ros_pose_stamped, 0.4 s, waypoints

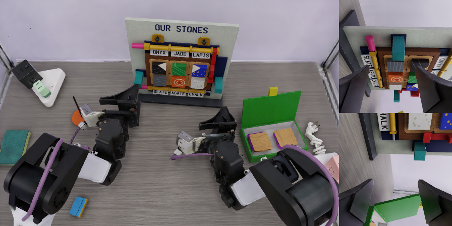R 465 -153 84, 98 16 -15, 16 -6 99, 72. L 529 99 113, 100 -4 -3, 3 -1 100, 73. Camera -11 2 861, 54 -1 -84, -1 -100 1
right_pose: {position: {x: 0.4651, y: -0.1533, z: 0.0843}, orientation: {x: 0.516, y: 0.554, z: 0.515, w: 0.402}}
right_gripper: {position: 0.0721}
left_pose: {position: {x: 0.5285, y: 0.0988, z: 0.1127}, orientation: {x: 0.518, y: 0.495, z: 0.487, w: 0.500}}
left_gripper: {position: 0.0728}

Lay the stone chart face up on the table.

right_pose: {position: {x: 0.4931, y: -0.1466, z: 0.1148}, orientation: {x: 0.463, y: 0.549, z: 0.537, w: 0.442}}
right_gripper: {position: 0.0722}
left_pose: {position: {x: 0.5286, y: 0.0996, z: 0.1126}, orientation: {x: 0.515, y: 0.493, z: 0.489, w: 0.503}}
left_gripper: {position: 0.0722}
